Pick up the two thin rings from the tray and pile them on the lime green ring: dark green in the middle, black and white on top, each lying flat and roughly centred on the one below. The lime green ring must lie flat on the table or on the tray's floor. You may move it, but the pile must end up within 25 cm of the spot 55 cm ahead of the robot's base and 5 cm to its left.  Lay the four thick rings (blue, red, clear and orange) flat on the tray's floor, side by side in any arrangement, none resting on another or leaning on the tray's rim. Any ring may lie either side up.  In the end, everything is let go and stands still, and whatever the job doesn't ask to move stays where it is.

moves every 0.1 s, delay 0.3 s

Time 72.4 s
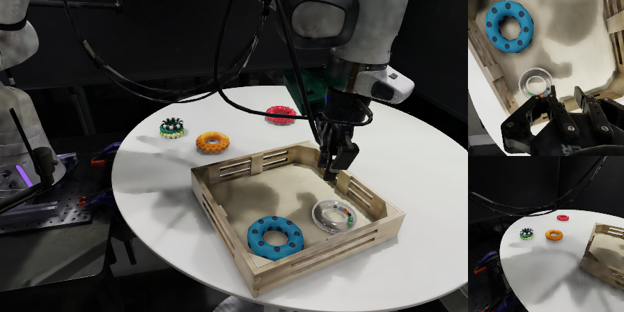C533 R546591377493600500495499600038e434497399

R441496538
R442496538499502498500
R442496538
R443497538500502498500
R444497537499502497500
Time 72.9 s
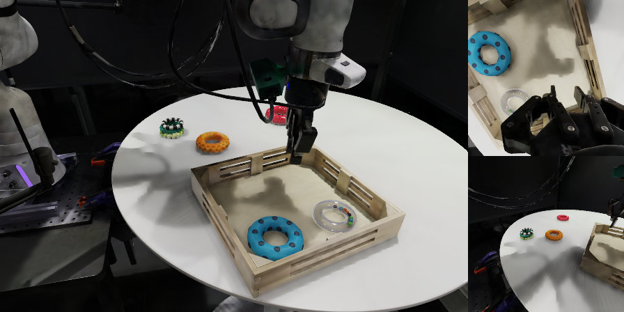C533 R531591389494600500495499600038e423483404

R445497536499501497500
R445497536499501497500
R445497536
R446498535
R447499535499501497500
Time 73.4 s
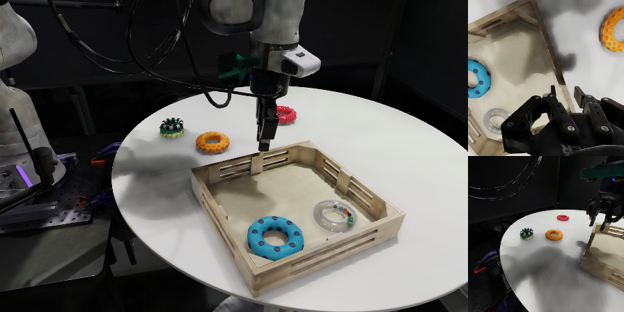C533 R516591402495600501495499600038e411473409

R450501532499501497500
R454502529499501497500
R460502524499502498500
R470501515
R475502512
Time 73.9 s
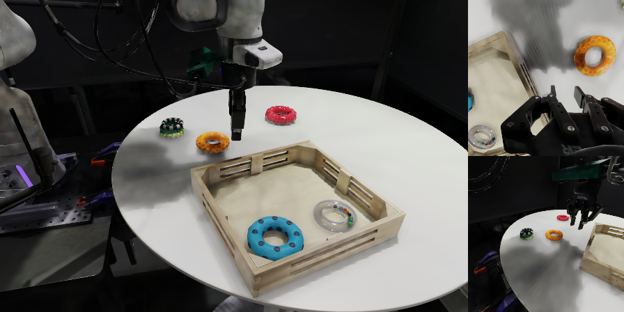C533 R502592414497600501495499600038e399468413

R479503510
R480504511
R481504511499501498500
R483503510
R485503508
